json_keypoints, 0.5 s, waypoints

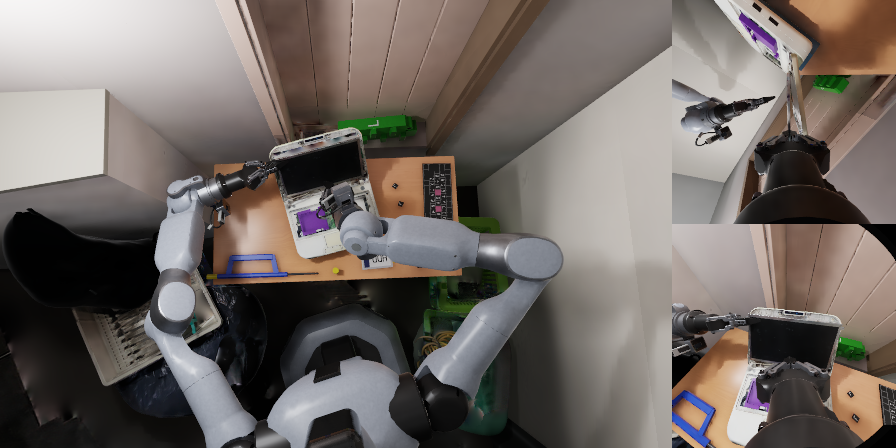R 562 -140 153, 64 8 -77, 12 -99 0, 0. L 645 -48 186, 5 -99 11, 82 -3 -57, 5. Camera 284 -81 1363, 13 -4 -99, -31 -95 0
{"right": {"points": [485.6, -148.8, 244.8, 560.5, -129.6, 152.6, 563.0, -149.5, 152.6]}, "left": {"points": [640.0, 71.5, 173.3, 655.5, -47.9, 179.3, 635.4, -47.3, 193.4]}}

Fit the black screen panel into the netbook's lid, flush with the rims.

{"right": {"points": [487.5, -149.4, 241.6, 562.4, -130.1, 149.4, 564.9, -150.0, 149.4]}, "left": {"points": [642.1, 72.1, 170.6, 655.0, -47.4, 177.9, 638.7, -46.8, 189.4]}}
